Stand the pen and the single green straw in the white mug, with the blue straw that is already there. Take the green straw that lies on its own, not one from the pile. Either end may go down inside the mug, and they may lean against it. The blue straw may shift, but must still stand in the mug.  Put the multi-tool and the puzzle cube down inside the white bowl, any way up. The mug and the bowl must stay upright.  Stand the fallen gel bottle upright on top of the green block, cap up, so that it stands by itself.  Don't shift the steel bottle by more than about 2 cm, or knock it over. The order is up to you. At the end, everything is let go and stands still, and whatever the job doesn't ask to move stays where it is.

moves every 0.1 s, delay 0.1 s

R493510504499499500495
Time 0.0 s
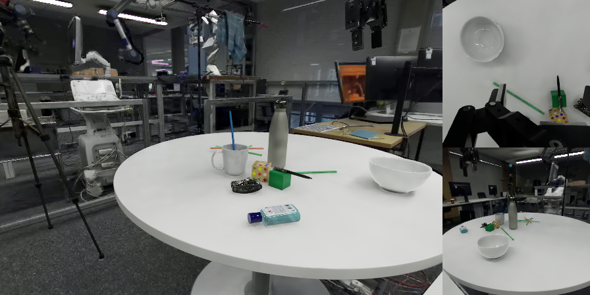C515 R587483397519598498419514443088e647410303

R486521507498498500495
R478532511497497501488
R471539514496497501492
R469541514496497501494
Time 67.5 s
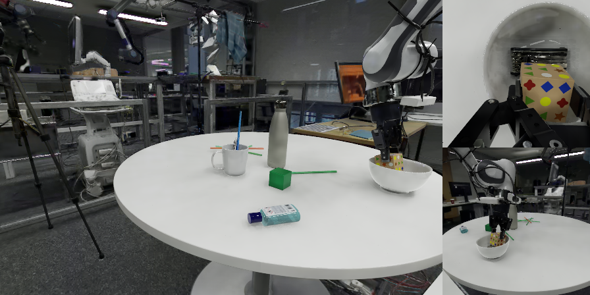C515 R631557420515596477415500447057e637415347

R500500500500500500508
hold
hold
hold
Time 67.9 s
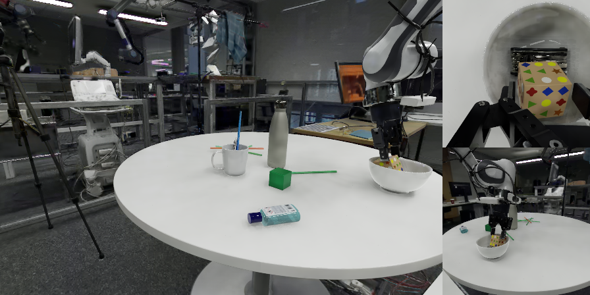C515 R631557420515596477415500447068e637415346

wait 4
R500487500
R499473501
R494457503500497501500
R489444506501493501500
R480458511502485503494
R472478514503479504494
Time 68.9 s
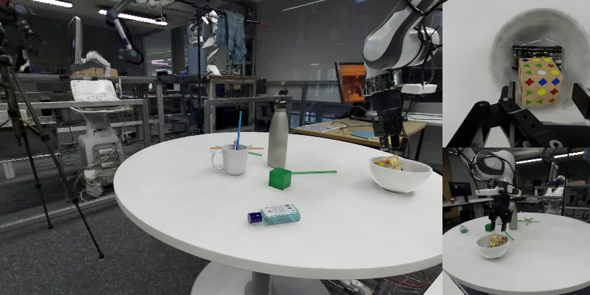C515 R630547422515597479417501445067e637413341

R468500515502475505494
R466514517502474505500
R465520523502473505500
R465523525503473505500
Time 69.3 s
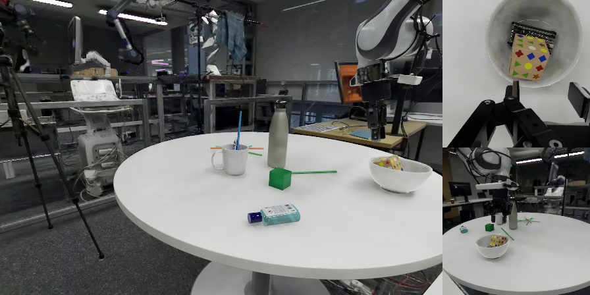C515 R621543425515598487431501428060e636412337

R464523528502472506500
R462521529502472506500
R462520530502472506500
R461519531502472506500
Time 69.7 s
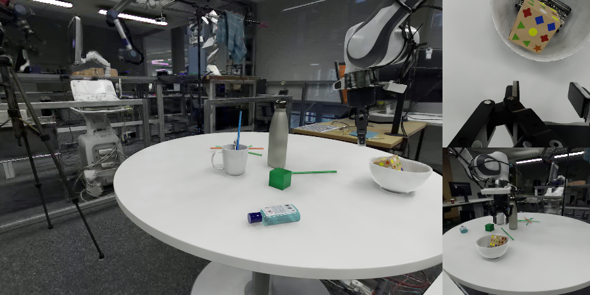C515 R611547430513599494452501412060e634414342

R460519531501472507500
R460519531501473507500
R459521531500473508500
R458523530500473508500
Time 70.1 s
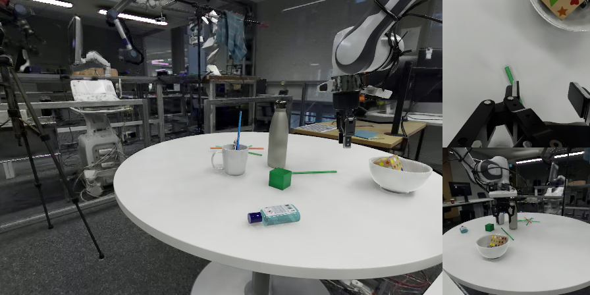C515 R601550437510600499478501403060e631416348

R460532528499475508500
R462540526499478508500
R470539522498483507500
R478543518498489506500
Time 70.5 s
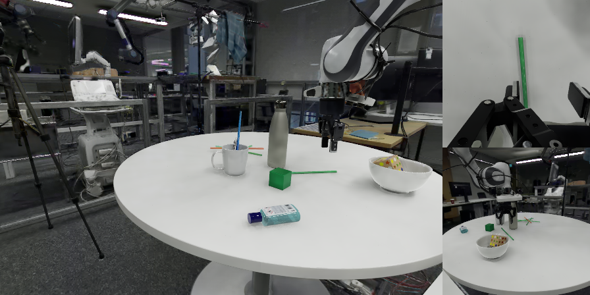C515 R591557442505600501502501400060e629421355

R485541515498493505500
R489539513499496504500
R492535511499497504500
R493525511500497503500
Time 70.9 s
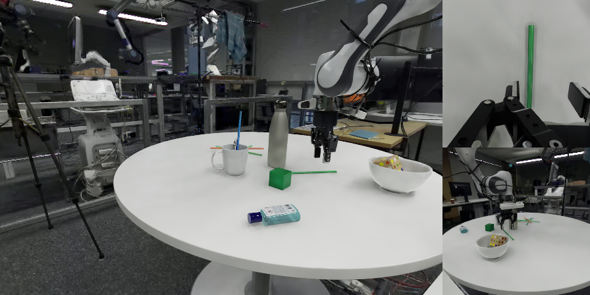C515 R588566444503600500508500400060e627426363

R495522510500498503500
R496519510500498502500
R497519510
R497519510
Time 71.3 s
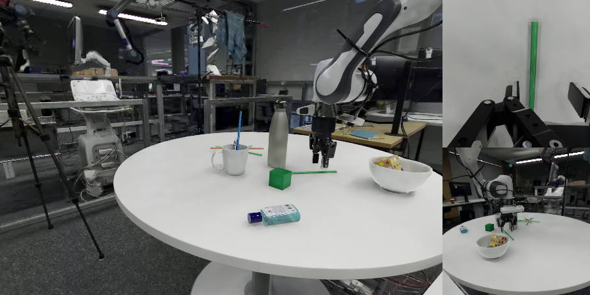C515 R587571444502600500509500400060e626428366

R497519510
R497519510
R497519509
R498517509
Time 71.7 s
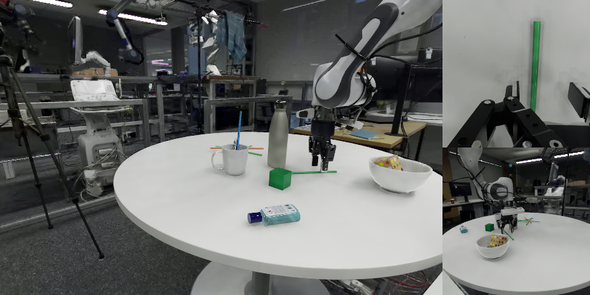C515 R587574444502600499509499400060e626430368

R498514509
R497511509
R497509509
R497509509
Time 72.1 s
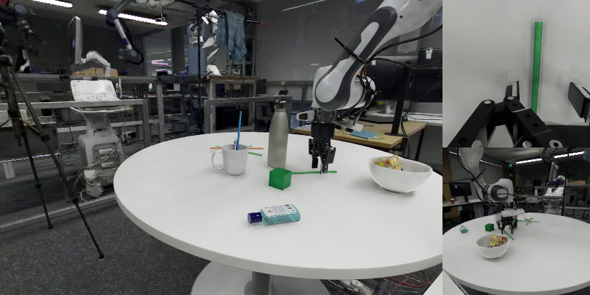C515 R587575444502600499509499400060e625431369

R498508507
R499507505
R500504503
hold
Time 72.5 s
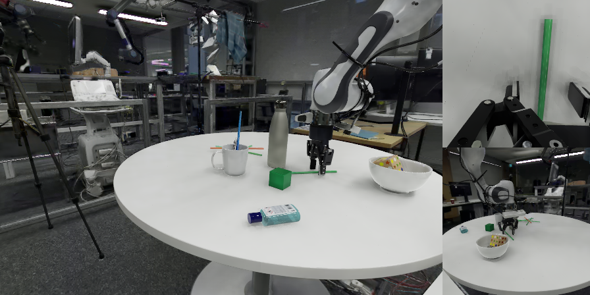C515 R587578446501600500510500400060e625432371

hold
R500498499
R500498498
R499498498
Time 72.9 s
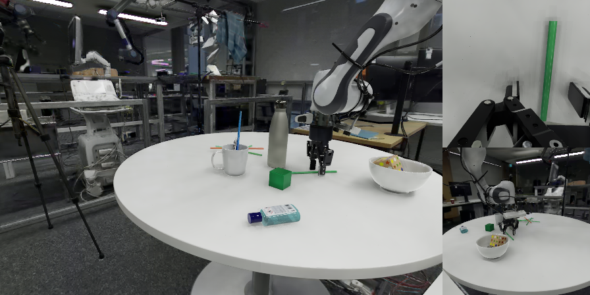C515 R587578447501600500510500401060e625433371

R499498497
R499498498
R500498498
R501498498
R501498498
R501498498
R501498498
R501498498
R501497498
R501496498
R501497498500500500460
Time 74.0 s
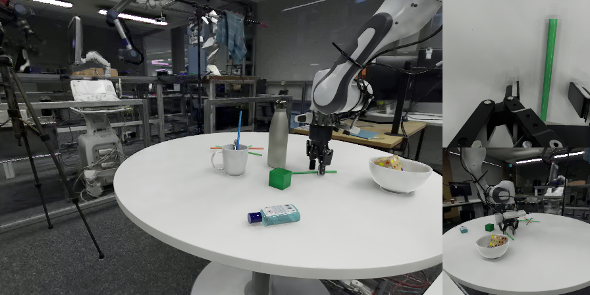C515 R586578447500600500510500401060e625433371

R501498498500500500460
R501499498500500500460
R501499498500500500460
R501500498500500500464
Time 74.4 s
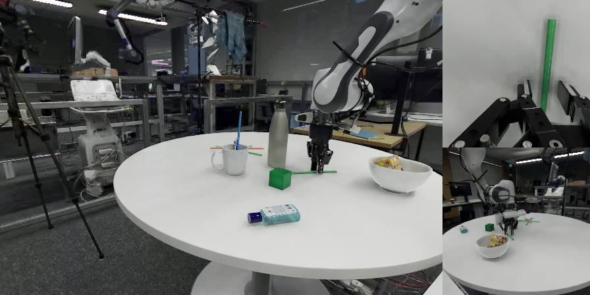C515 R587577447500600500510500401031e626432371

R501500499500500500474
R500500499500500500484
R500500500500500500493
R500500500500500500493
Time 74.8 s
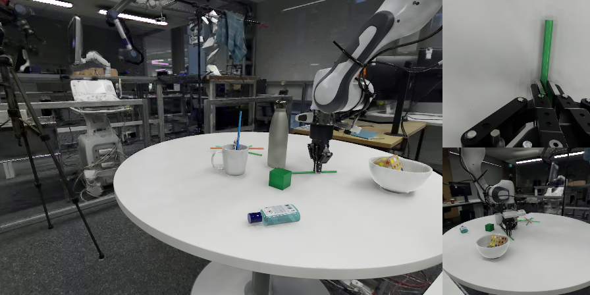C515 R587577446500600500510500401007e626432370

R500500500500500500493
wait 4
R500485500500498499493
R500470500500496497493
R501448500501494494493
R502430498500491491493
R501419498501490489493
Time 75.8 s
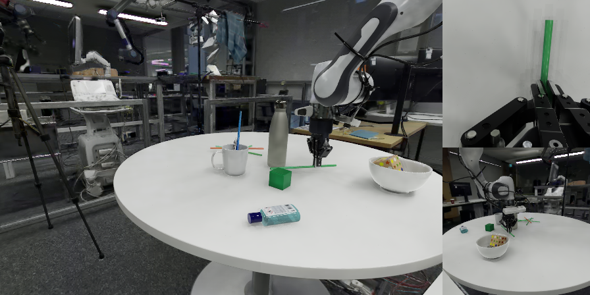C515 R586569447502600501514501401007e626429366

R499414499501489488493
R496415501502488487493
R493417504502487487493
R488421509503485486493
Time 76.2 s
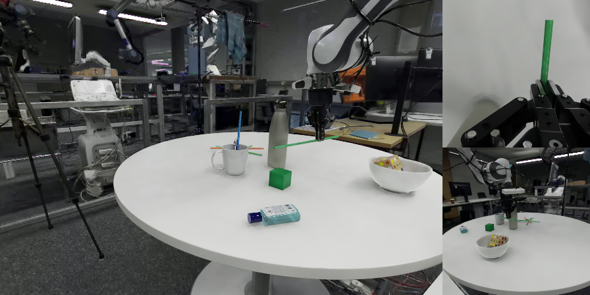C515 R586544447512599505525502403007e627420354

R484423513503485485493
R478426518504484484493
R472429523505483484493
R465436529507482484493
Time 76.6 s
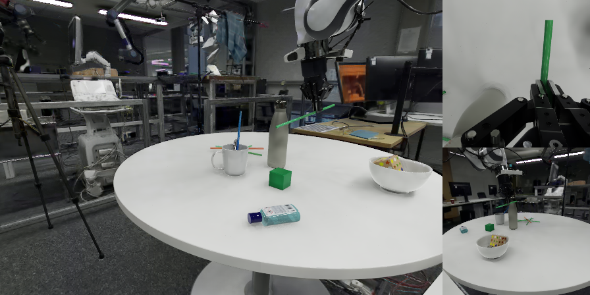C515 R582521450525596513541502409007e626417347

R460443534507481483493
R458458535507483485493
R457472537506485486493
R459483537505487488493
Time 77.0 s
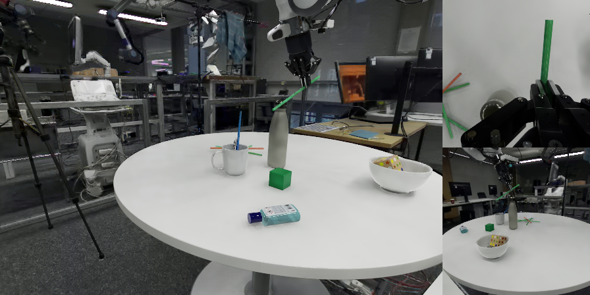C515 R572501457535589529558503419007e622418347

R459489537506488488493
R457492537507488489493
R458493534506489490493
R455496531507488489493
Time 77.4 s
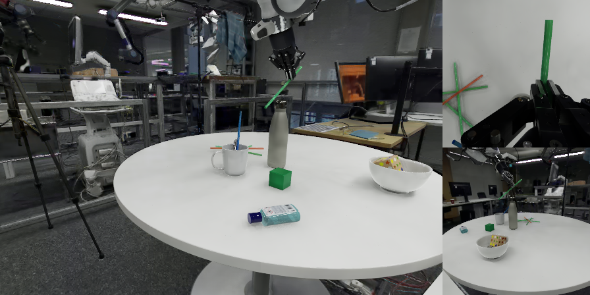C515 R562496466539582541570503429007e617422352

R453497530509487489493
R457500525508489490493
R454505521509488491493
R452508520510487491493
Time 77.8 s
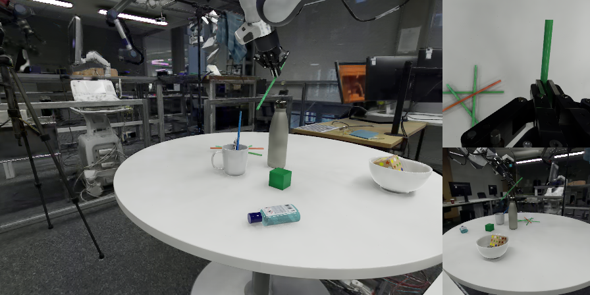C515 R550494472540574554580501439007e611427356

R458509518509489493493
R455516514510488494493
R454520511512487494493
R457521508512488495493
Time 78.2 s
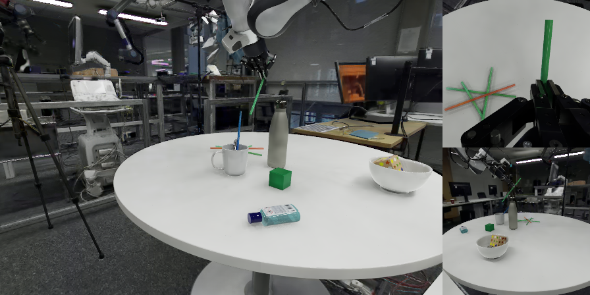C515 R539495475538565566587499451007e606430357

R458527501511489496493
R463530496510490497493
R467529495509492498493
R473526495509493499493
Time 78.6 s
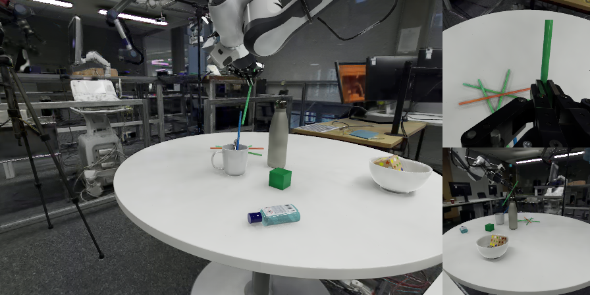C515 R528501475532557576593498462007e601433357

R479520497507495500493
R482518498506496500493
R485515499505497501493
R486515499505497501493
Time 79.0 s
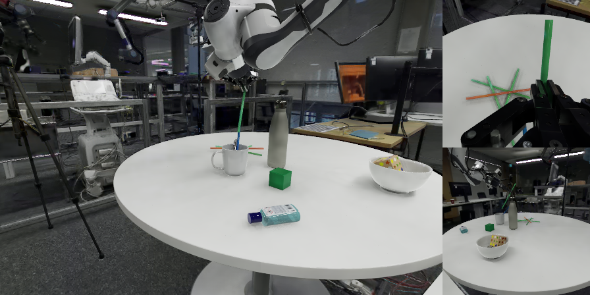C515 R523506472528552581595498468007e599434357

R487515499504497501493
R487515499504498501493
R488514499504498501493
R487514499504498501493
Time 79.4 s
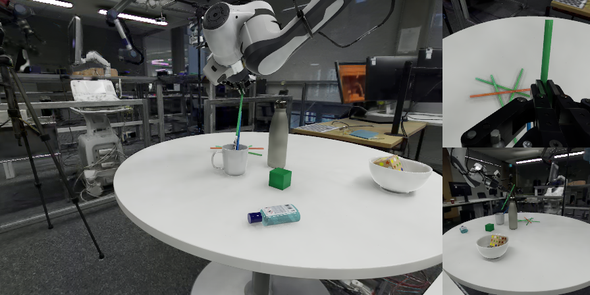C515 R521508471526549583596498471007e598435357

R488513499503498501493
R490511501503499501493
R492509502
R493508503
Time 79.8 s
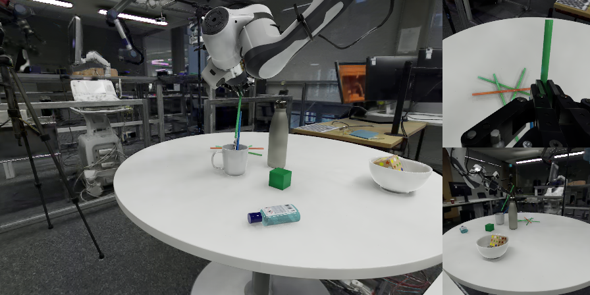C515 R520509470525548584596498472007e597435356

R494507503
R493507502
R494507502
R495505502
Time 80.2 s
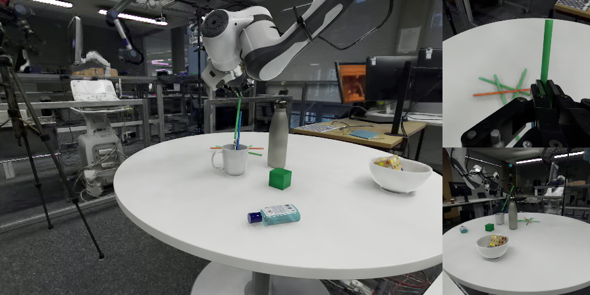C515 R519510471525547585596499472007e597436356

R496502502
R497499503
R498498503
R499498502
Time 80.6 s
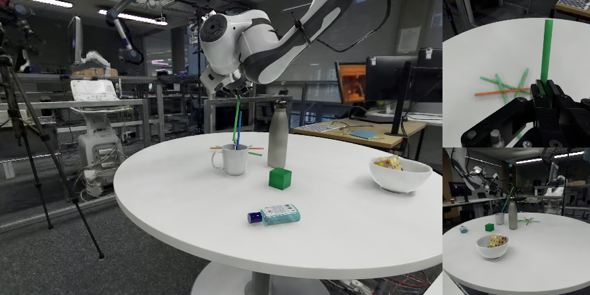C515 R518512471525546585596500472007e596437356

hold
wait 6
R499511495
R498522491
R496534486
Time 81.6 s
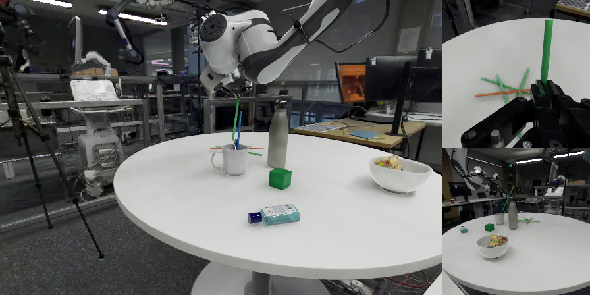C515 R518512471525546585596500472007e595437357

R496541482
R498532485
R500527486
R501522488
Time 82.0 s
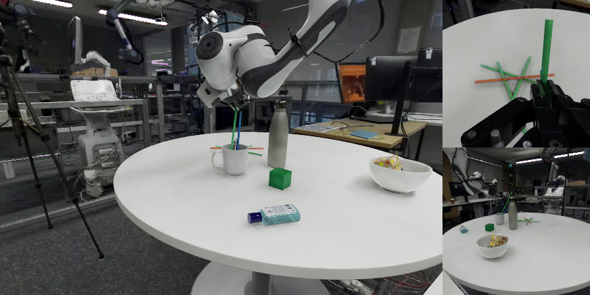C515 R515523467524547585596499473007e592441357

R502519489
R503516490
R503514491
R504511493
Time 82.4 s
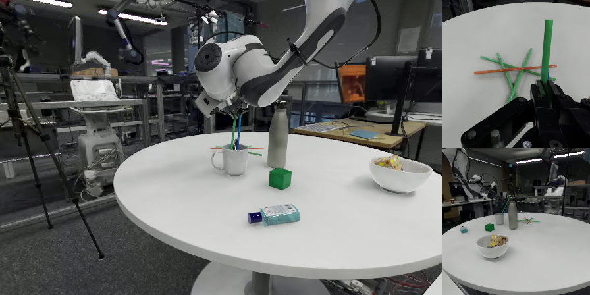C515 R515530465524548585596499473007e591442358

R504509493
R504508494
R504508493
R504508493
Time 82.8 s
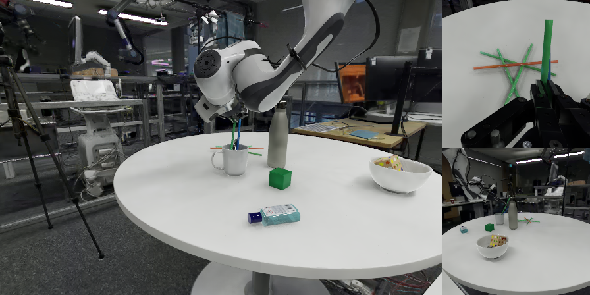C515 R514533463524548585596499473007e590444358

R504507494
R504504495
R505501496
R505499497
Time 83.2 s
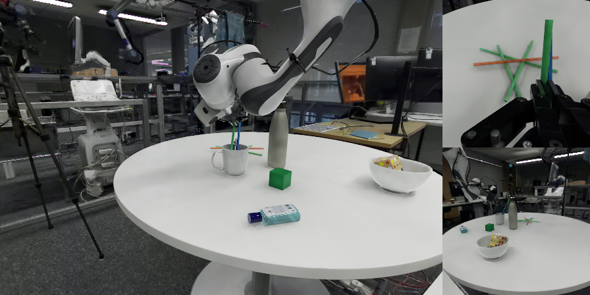C515 R514535462524548585596499473007e589444358

R505498497
R505498497
R504498497
R504497497
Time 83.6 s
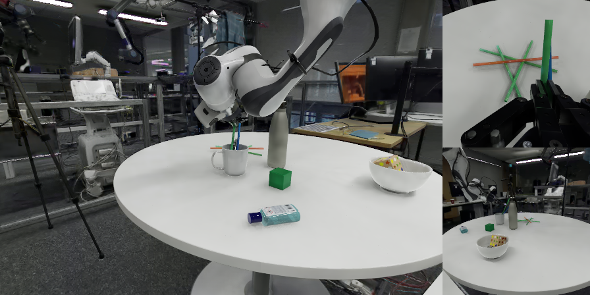C515 R514536462524547585596500473007e589445358

R504496498
R503496498
R502496499
R502497499
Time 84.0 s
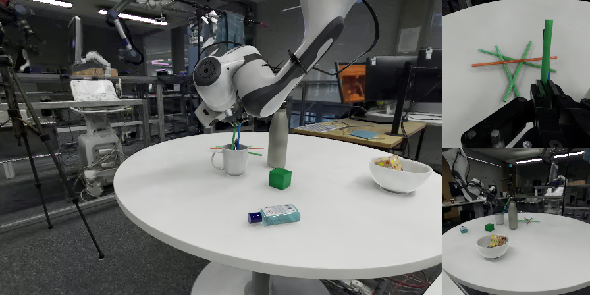C515 R515536462524547585596500472007e589444357

R501498499
hold
hold
hold
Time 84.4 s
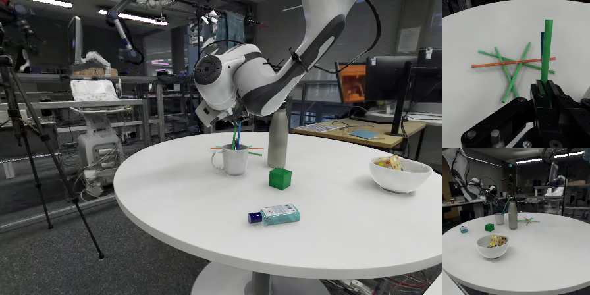C515 R515535462525546585596500472007e589443357

hold
R500501500499500500527
R499501500499500500527
R499501500499500500526
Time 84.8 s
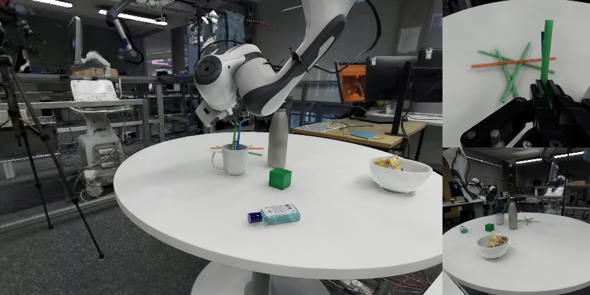C515 R515535462525546585596500472013e589443357

R500501501499500500516
R499501500499500500507
R499501500
hold
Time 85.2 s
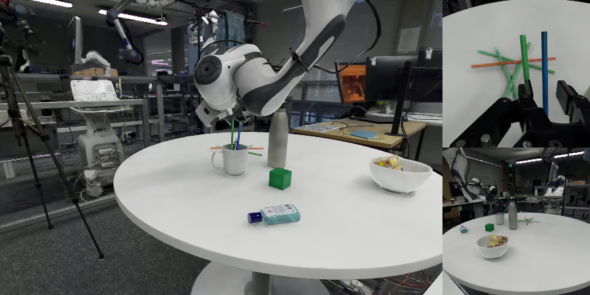C515 R515535462525546585596500472034e589443357

hold
hold
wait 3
R497490492
R494479483
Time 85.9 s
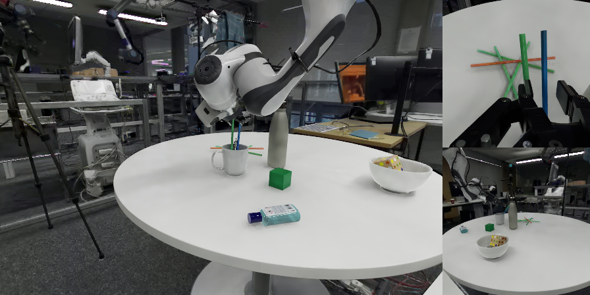C515 R515535461525547585596500472034e589443357

R494476469499503500512
R497477458498506500513
R500483453498508500509
R505498452497511500522
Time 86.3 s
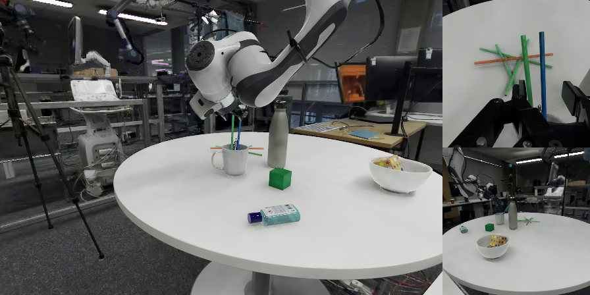C515 R512529454527549583595501469047e590441354

R510512455497514500521
R513522458496516501518
R511519472498512502509
R509520472499513502512
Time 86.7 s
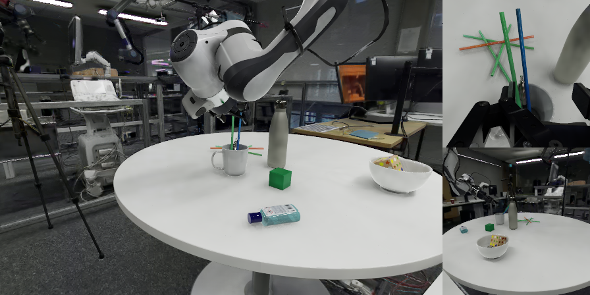C515 R513531439536554576591498458068e588440350

R509520469499515503512
R508522463498517503511
R506521458498518504507
R504520457498518504505
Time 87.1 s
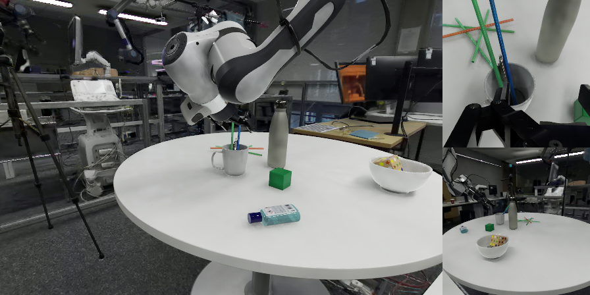C515 R517537429545558568584498446080e586440349

R504519457498519504500
R504517458498519504500
R504517458499519504500
R504516458499519504500
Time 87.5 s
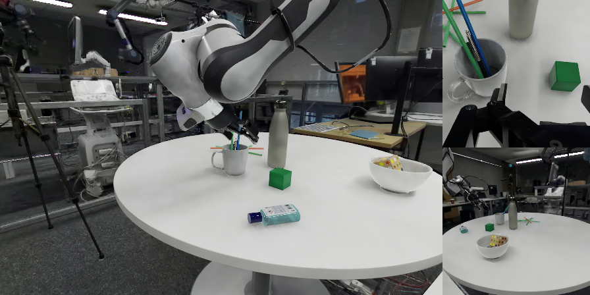C515 R519542414553563556574498433085e584442347

R502512472501514503500
R502511472501514503500
R504512468500516503500
R505513461500518504500
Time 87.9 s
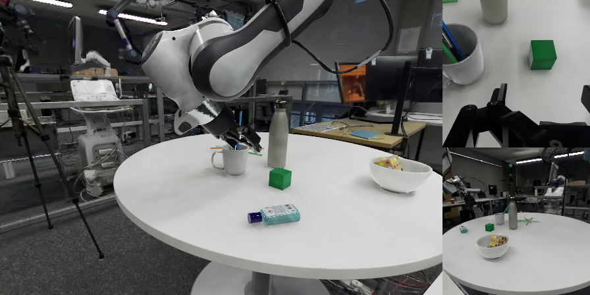C515 R520545402558567547564498423085e583442346

R503510472501514503500
R503510471501514503500
R505511467501515503500
R507513461501518504500
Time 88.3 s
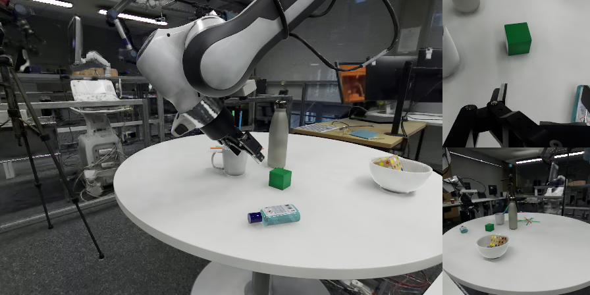C515 R521548391561571536553497415085e583442345

R506511471502513502500
R508512470502514502500
R510514467502515503500
R512516461501517504500
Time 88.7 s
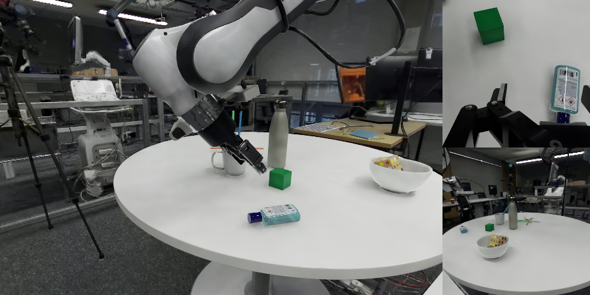C515 R522551380562574526542497409085e582442344

R509512472502513503500
R510519481503510503500
R511524488503508503500
R512528491503507503500
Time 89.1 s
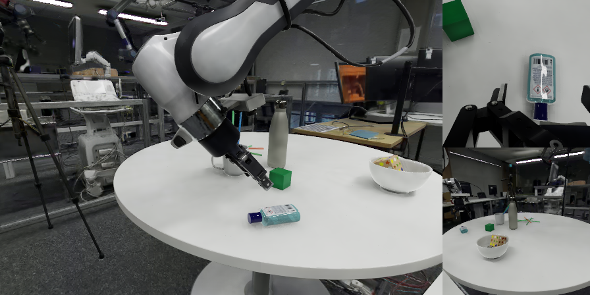C515 R524555371564575518531496405085e582442344

R512527493503507503500
R509522497503506503500
R508520501503504503500
R506518504502503502500
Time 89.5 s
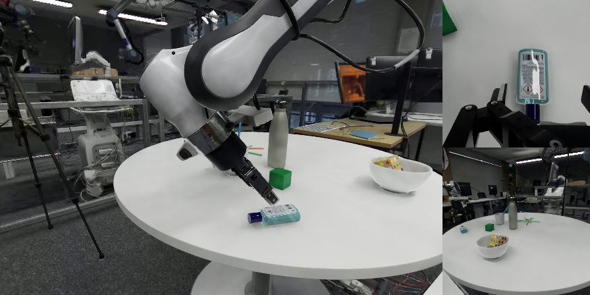C515 R527561367564576515527497404085e582442344

R505517506502503502500
R505517506503503502500
R504517506503503502500
R504517506503502502500
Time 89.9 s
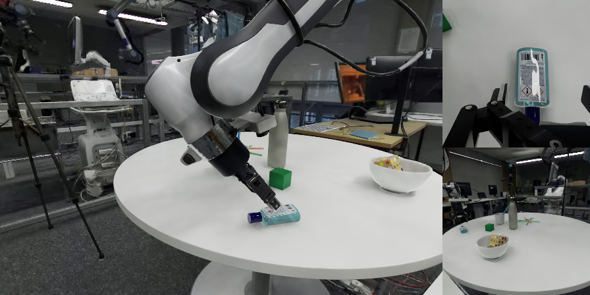C515 R528564367563576515526497403085e582443345

R503517506503502501500
R503515507503502501500
R501512507503502501500
R500510507503502502500
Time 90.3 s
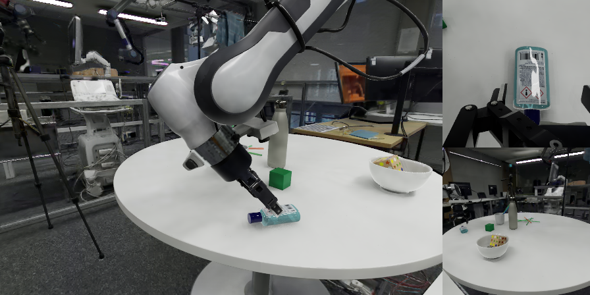C515 R530567367564576514526497403085e582443345

R500508507503502502500
R500507507503502502500
R500507507503502502500
R500506506503501501500
